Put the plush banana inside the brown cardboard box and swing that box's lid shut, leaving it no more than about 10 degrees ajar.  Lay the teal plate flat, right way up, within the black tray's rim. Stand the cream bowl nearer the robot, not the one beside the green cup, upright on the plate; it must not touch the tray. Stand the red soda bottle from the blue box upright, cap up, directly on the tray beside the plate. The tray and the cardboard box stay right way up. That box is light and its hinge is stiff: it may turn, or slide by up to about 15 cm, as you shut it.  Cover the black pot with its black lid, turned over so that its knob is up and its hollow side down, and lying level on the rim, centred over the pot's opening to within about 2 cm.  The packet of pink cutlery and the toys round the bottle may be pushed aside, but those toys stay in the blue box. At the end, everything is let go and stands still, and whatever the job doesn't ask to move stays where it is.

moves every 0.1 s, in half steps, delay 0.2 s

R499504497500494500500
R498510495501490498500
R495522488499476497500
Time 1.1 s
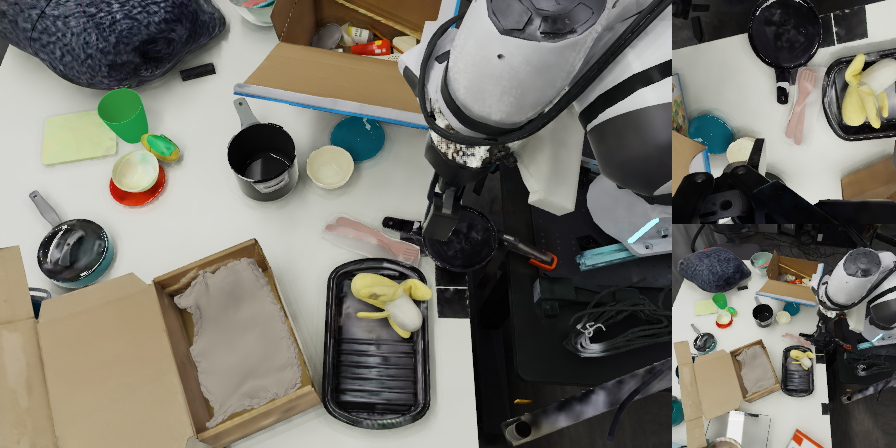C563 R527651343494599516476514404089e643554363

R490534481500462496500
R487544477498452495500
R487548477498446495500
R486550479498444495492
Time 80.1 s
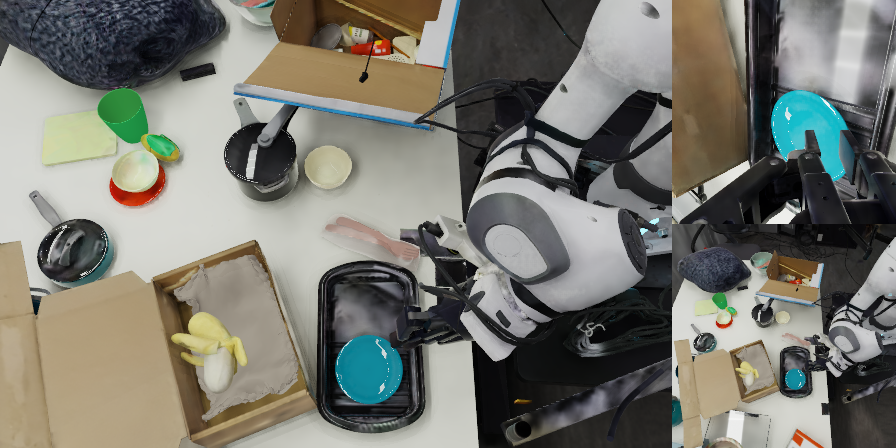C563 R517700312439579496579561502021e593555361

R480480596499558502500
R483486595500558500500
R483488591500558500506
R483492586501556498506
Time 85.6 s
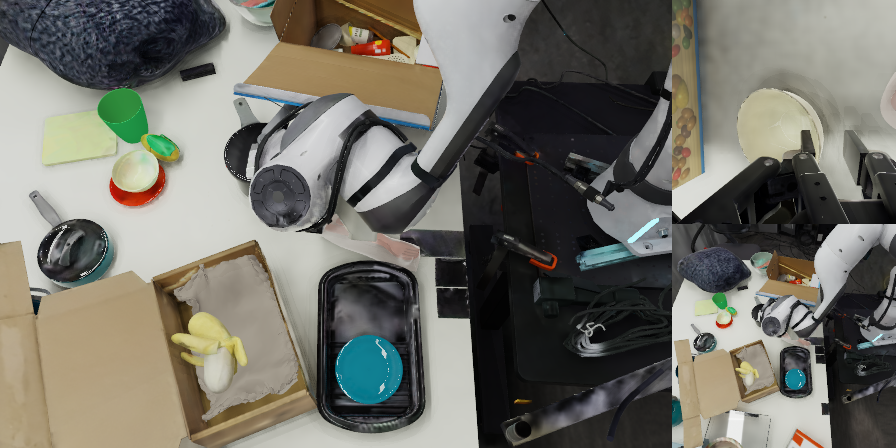C563 R492708379510585552488553416027e567568370

R494512511
R495508509
R494506506
R494504506
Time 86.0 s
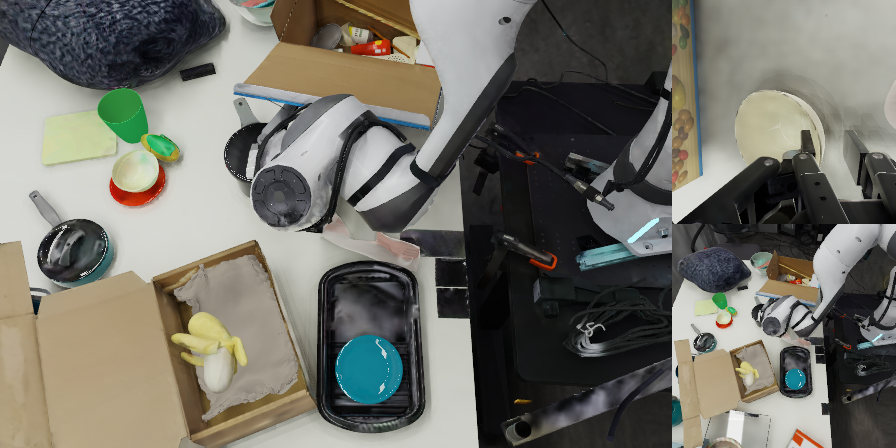C563 R492709380510585552488553416027e566569370

R494504506500496504473
R497504505500498504473
R503504504499498502476
R504502502500498500487
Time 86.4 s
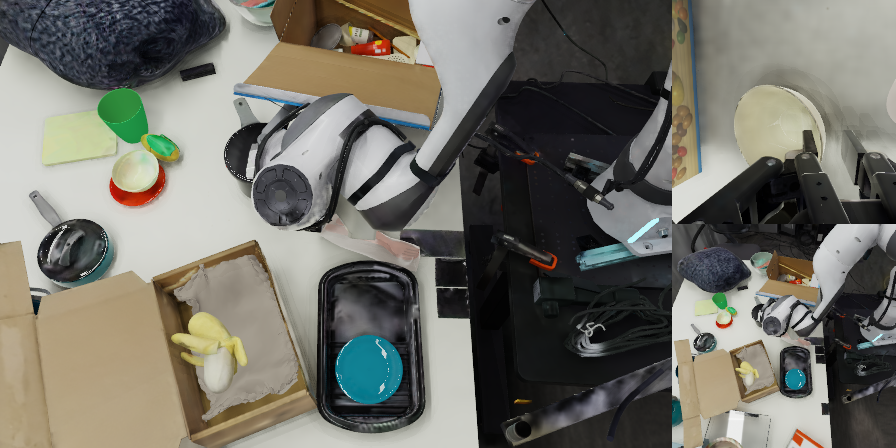C563 R491709381509585552488553416019e566569370

R504498500500500500495
R503496499
R501496498
R501496498
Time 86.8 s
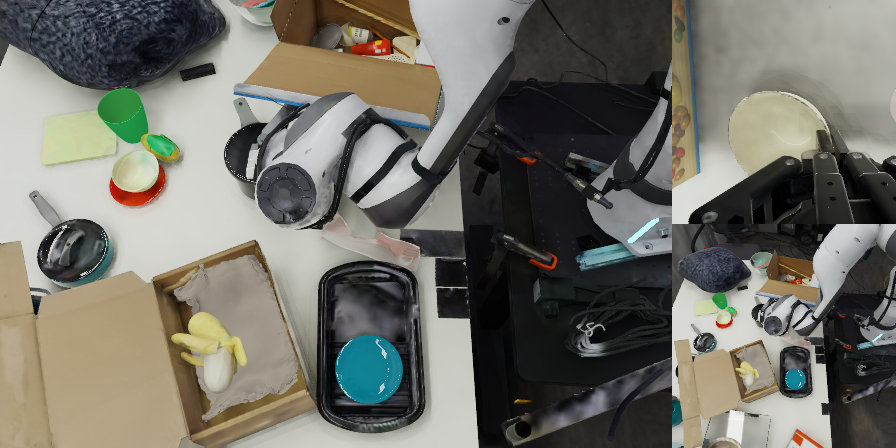C563 R491710381508585552488553416005e566569370

R501496498
R501496498
R502496501
R502496501
R502496501
R502496501
R501496498
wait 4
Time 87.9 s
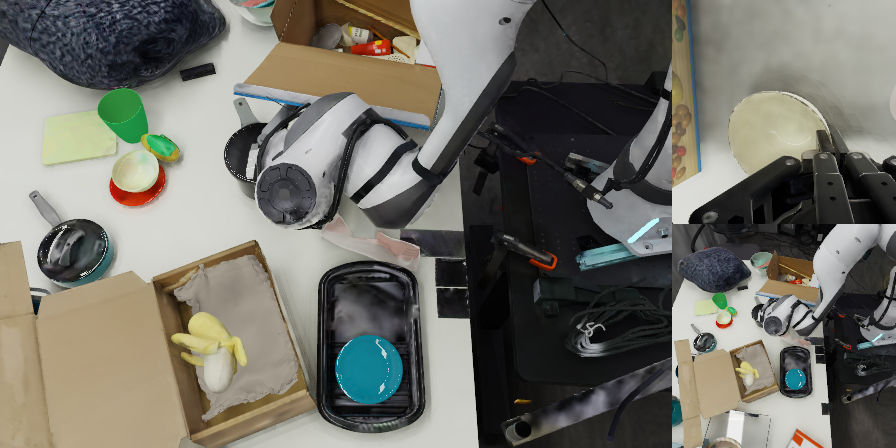C563 R491710381508585552488553416005e567569370

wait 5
R505488491500496500496
R508478481500494500496
R520464459500484500496
R532454440501476498496
R536454438501474498496
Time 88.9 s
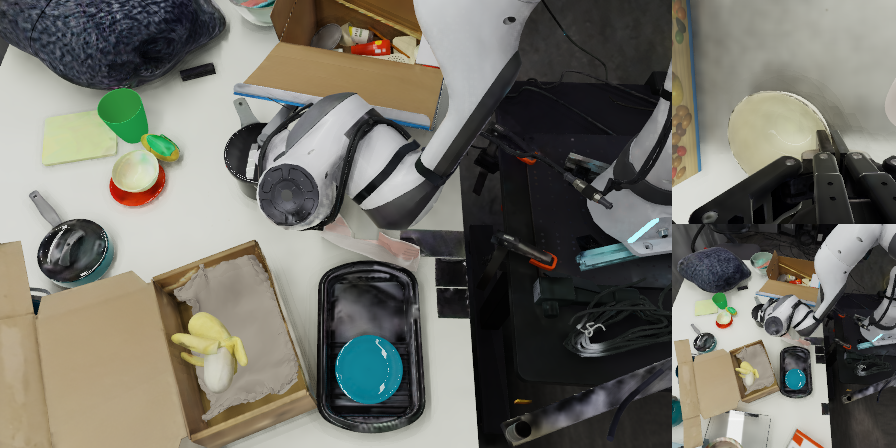C563 R491709379507585552488553416005e568568369

R541454436501466498496
R545456438501460498496
R540464447503460499496
R537466443500454500496
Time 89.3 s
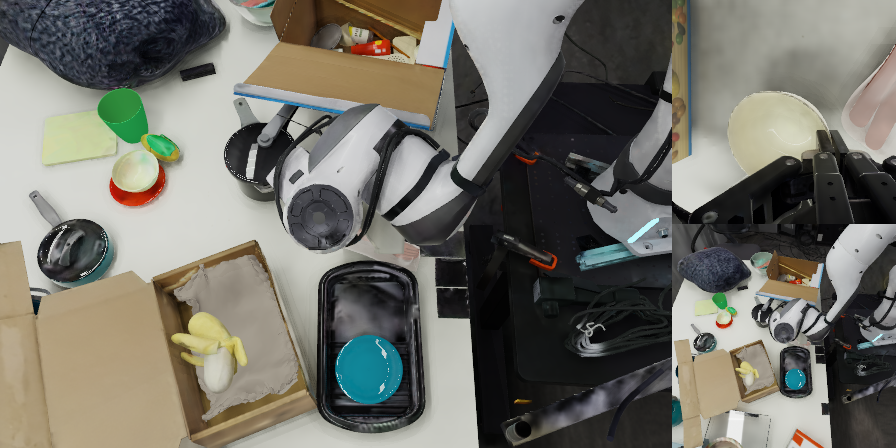C563 R496703369501585552498552415005e574563367

R537468436498448499496
R532470431496442498496
R531470430495438497496
R525472432495438497496
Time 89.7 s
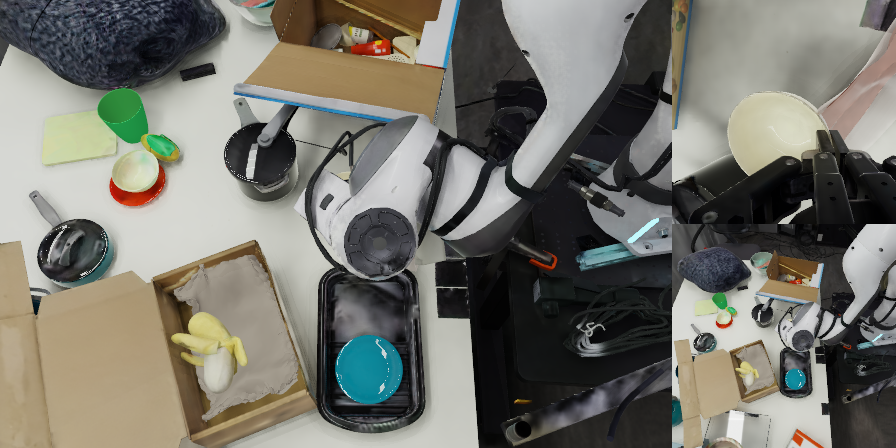C563 R503699359492586551516552416005e583559365

R522474434493438496496
R518478437493438496496
R516480436493436496496
R515484433492436498496
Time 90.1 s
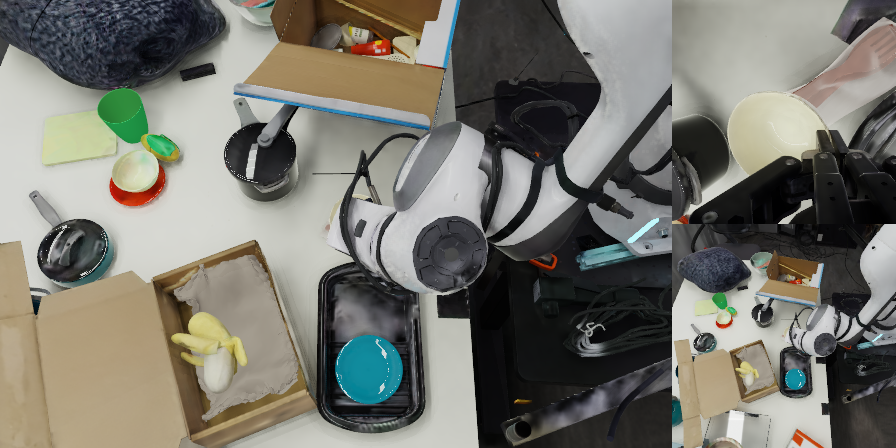C563 R508696348480588544541548422005e591555364

R516486429492436498496
R517490425492438498496
R518492421492438498496
R516496415492438498496
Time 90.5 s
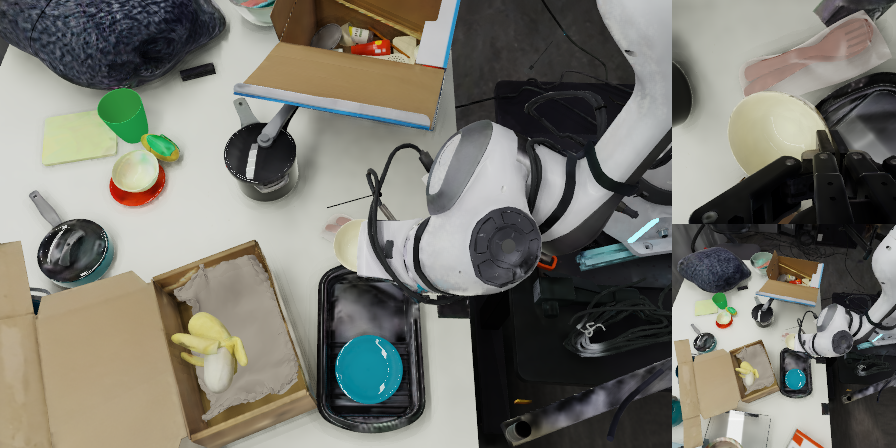C563 R511695337471590532563543435005e597553364

R514498410492438498496
R511502404492438498496
R508506400493438496496
R501506426496454498496
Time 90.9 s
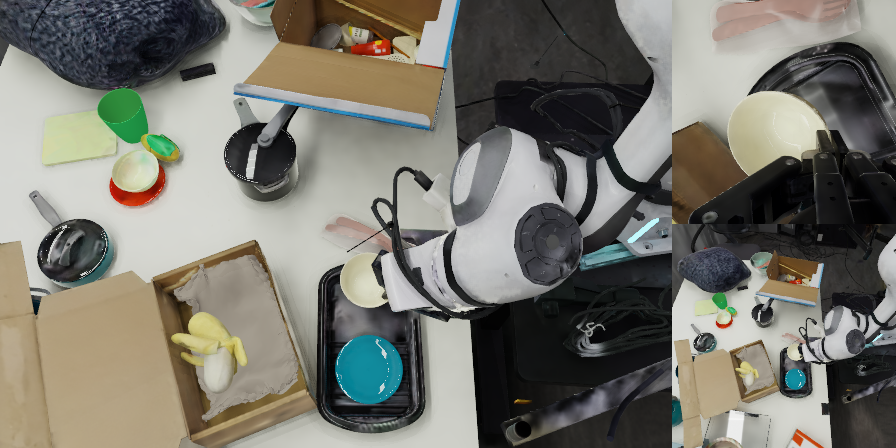C563 R515695325466592519580539454005e599553364

R496516427496456498496
R490522429495458497496
R486526424496460495496
R481532431496466495496
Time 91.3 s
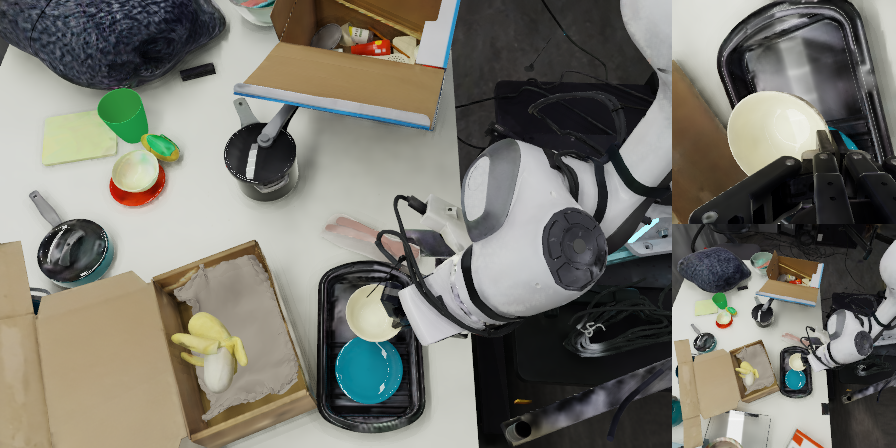C563 R518695315464593509588538472005e599553363

R477532438496472495496
R477534447495476497496
R477530454496480498496
R477528458496482498496
